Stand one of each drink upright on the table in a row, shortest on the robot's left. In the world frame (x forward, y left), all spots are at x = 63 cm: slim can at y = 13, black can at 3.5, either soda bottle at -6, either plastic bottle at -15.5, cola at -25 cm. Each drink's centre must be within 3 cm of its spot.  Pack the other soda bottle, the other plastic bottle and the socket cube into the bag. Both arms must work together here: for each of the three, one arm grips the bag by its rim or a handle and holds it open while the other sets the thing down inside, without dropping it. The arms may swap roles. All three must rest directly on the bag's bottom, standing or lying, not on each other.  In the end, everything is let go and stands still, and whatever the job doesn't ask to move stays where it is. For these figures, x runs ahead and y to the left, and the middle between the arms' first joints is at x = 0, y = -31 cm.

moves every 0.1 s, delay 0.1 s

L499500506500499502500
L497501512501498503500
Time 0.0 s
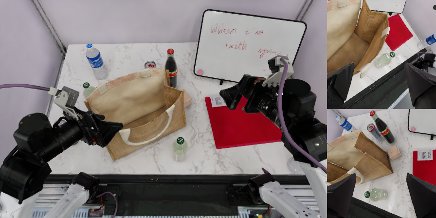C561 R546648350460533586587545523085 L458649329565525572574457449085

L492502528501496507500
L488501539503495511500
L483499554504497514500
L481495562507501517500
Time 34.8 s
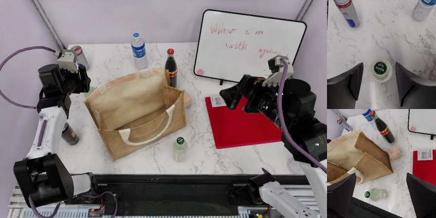C561 R546648350460533586586545523085 L414688394510544590599500489054

L501508502
L501515503
L501525505
L500528509
L499524512
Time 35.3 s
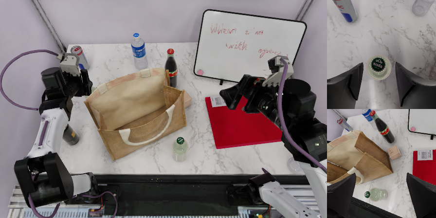C561 R546648350460533586586545523085 L415693393510546588599499489054

L498520513503500501500
L498508512504500501490
L498500511505500501490
L498497510504500501493
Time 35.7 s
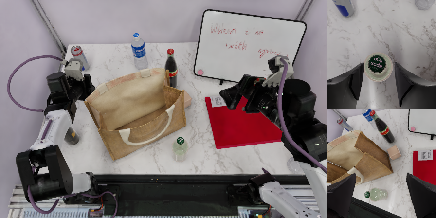C561 R546648350460533586586545523085 L415700394510547588599499489048

L498498508503500500500
L498500507
L499500506
L499500505502501500460
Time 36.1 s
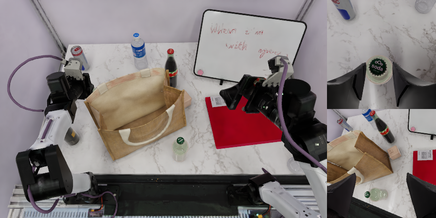C561 R546648350460533586586545523085 L415700395510545589599500489044

L499499504501501500460
L499498502501501500469
L500498502501501500475
L501498502501501500475
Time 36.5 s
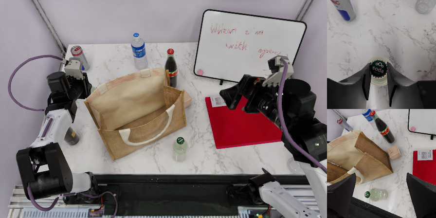C561 R546648350460533586586545523085 L415700396510545589599500489025

L501498501501501500475
L501494501
L501490501
L501482501
L501474501
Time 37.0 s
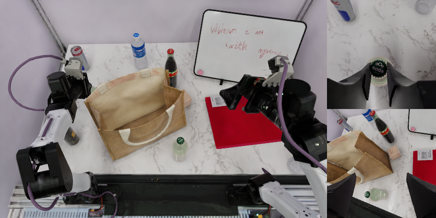C561 R546648350460533586586545523085 L415700396510545589599500489025

L501471501
L501468502
L500468504505501501490
L500468505507501502490
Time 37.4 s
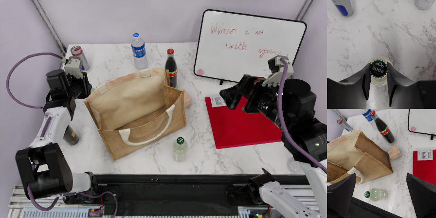C561 R546648350460533586586545523085 L415700395511550586599498489025

L500468506508501502490
L500468507508501502490
L499468507508500502490
L499468507509500502490
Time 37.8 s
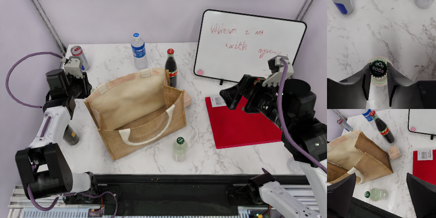C561 R546648350460533586586545523085 L415700394511551585599497489025

L499469508509500502490
L498471508510500502490
L499475506509500502490
L499481504507500501490
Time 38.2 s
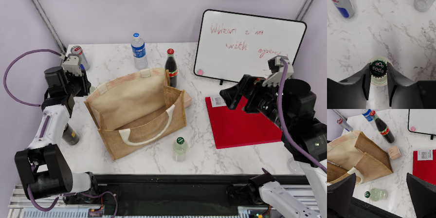C561 R546648350460533586586545523085 L415696395511549586599498489025

L499488504505500501490
L499493504503500501490
L500497504
L500498503
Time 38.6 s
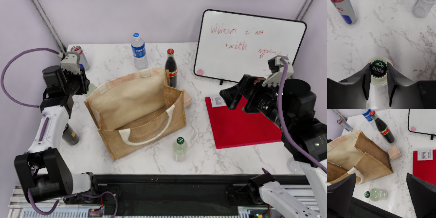C561 R546648350460533586586545523085 L415692395510546588599499489025

L499499502
hold
hold
L499502501
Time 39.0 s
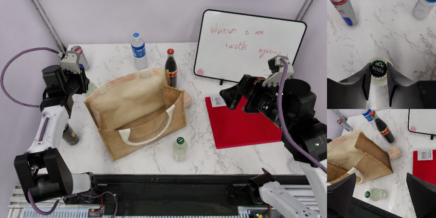C561 R546648350460533586586545523085 L415692396510544589599500489025

L499502500
L500503500
L500503500
L500503500
L499503500
L502501505
L504499511
L508496524
L513494535500500500490
L519494550
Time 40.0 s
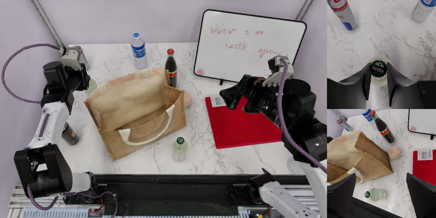C561 R546648350460533586586545523085 L416690400511544589599500487025

L522494559
L526495569500497499490
L527497573500495499490
L527502570499494499490
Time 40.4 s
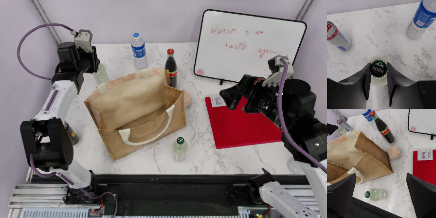C561 R546648350460533586586545523085 L425687421514543589599502484025

L526508565498493498490
L521513552496493498490
L517517541495493499490
L511519529494493499490
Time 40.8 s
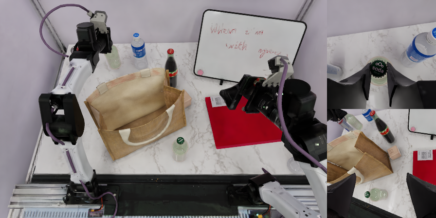C561 R546648350460533586586545523085 L436687444514540591599501484025

L507518521494493499490
L503521512494494499490
L500524506494494499490
L498525500495495500490
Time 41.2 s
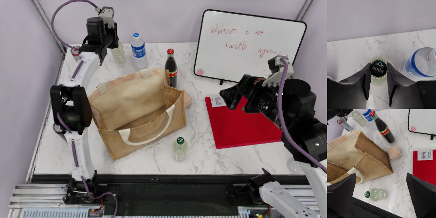C561 R546648350460533586586545523085 L440692452512541590599501486025

L497525498496496500490
L498521497497496500490
L498520496498497500490
L498519496498497499490
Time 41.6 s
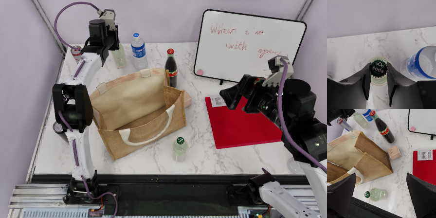C561 R546648350460533586586545523085 L439696453511543589599501487025

L499517496498497499490
L499514496498497499490
L498511497498497499490
L499512497498497499490
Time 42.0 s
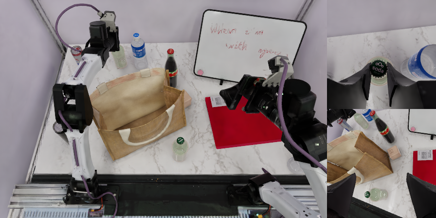C561 R546648350460533586586545523085 L439697453511543590599501487025

L499513496497497500490
L499512496497497500490
L499509496498498500490
L499505498
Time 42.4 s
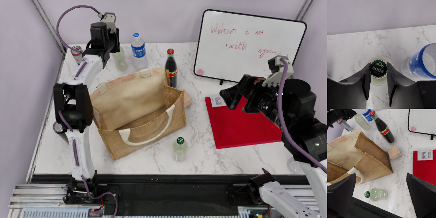C561 R546648350460533586586545523085 L439700452510544589599501489025

L499503498
L499503497
L499503497
L499503497
